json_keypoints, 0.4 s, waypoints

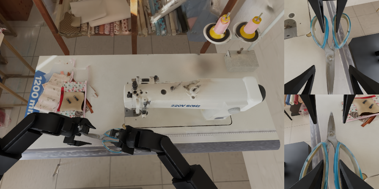R 547 -109 68, 14 77 -62, 98 -19 -2, 28. L 562 -12 83, -12 -66 -74, -98 19 -1, 61. Base. Camera 424 -201 827, 40 -3 -92, -2 -100 3
{"right": {"points": [530.6, -201.7, 142.4, 523.2, -104.7, 68.1, 570.6, -113.8, 67.1]}, "left": {"points": [575.8, 66.8, 172.0, 521.9, -4.5, 82.3, 601.2, -20.1, 83.5]}, "base": [0.0, 0.0, 0.000]}

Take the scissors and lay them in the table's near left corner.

{"right": {"points": [529.7, -201.6, 145.3, 527.9, -105.4, 71.3, 564.8, -112.5, 70.7]}, "left": {"points": [574.8, 60.7, 159.7, 519.9, -10.4, 70.2, 600.5, -26.2, 71.1]}, "base": [0.0, 0.0, 0.001]}
